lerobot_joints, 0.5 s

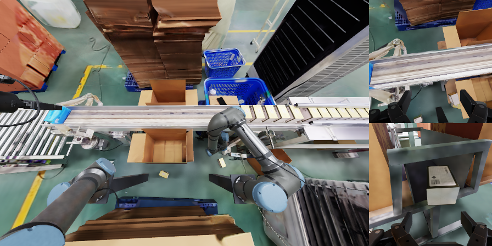R joints -63 -182 -106 67 125 -26, 463 -213 -285, 30 80 -52, 93 -36 0, 88. L joints -47 -58 -115 -81 72 48, 387 539 361, 42 -7 -91, -13 -99 1, 88. Camera 118 -94 779, 40 1 -92, 0 -100 -1
{"right_j1.pos": -62.9, "right_j2.pos": -182.2, "right_j3.pos": -106.4, "right_j4.pos": 67.4, "right_j5.pos": 125.2, "right_j6.pos": -26.1, "right_grip.pos": 100, "left_j1.pos": -46.9, "left_j2.pos": -57.8, "left_j3.pos": -115.1, "left_j4.pos": -81.4, "left_j5.pos": 72.2, "left_j6.pos": 47.6, "left_grip.pos": 100}

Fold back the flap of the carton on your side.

{"right_j1.pos": -62.9, "right_j2.pos": -182.1, "right_j3.pos": -106.4, "right_j4.pos": 67.3, "right_j5.pos": 125.2, "right_j6.pos": -26.2, "right_grip.pos": 100, "left_j1.pos": -51.0, "left_j2.pos": -76.0, "left_j3.pos": -135.8, "left_j4.pos": -64.5, "left_j5.pos": 74.5, "left_j6.pos": 75.7, "left_grip.pos": 100}
